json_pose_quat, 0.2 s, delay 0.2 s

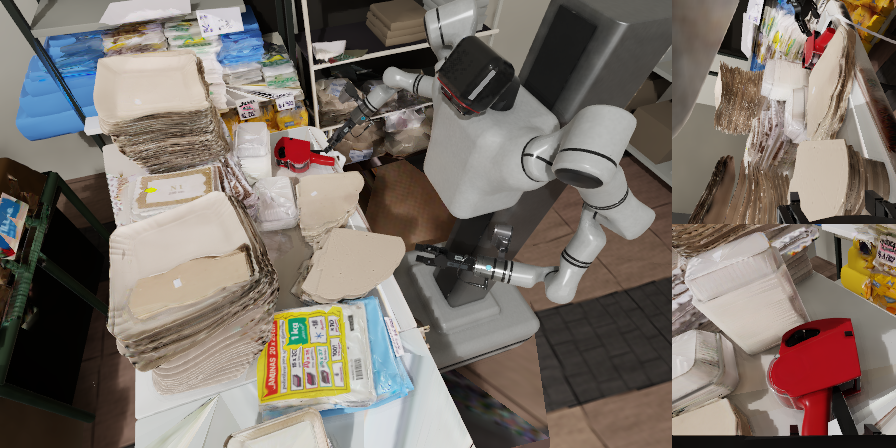R 212 -471 82, 66 -13 -74, -44 -87 -24, 66. L 126 83 134, 77 -62 -17, -25 -5 -97, 66. Camera 503 510 957, -19 -57 -80, -95 31 0
{"right": {"position": [0.212, -0.471, 0.082], "rotation": [0.033, -0.897, 0.258, -0.358], "gripper": 0.066}, "left": {"position": [0.126, 0.083, 0.134], "rotation": [0.220, -0.397, 0.653, -0.606], "gripper": 0.066}}

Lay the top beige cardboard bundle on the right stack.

{"right": {"position": [0.212, -0.471, 0.083]}, "left": {"position": [0.116, 0.044, 0.124], "rotation": [0.259, -0.326, 0.676, -0.608]}}
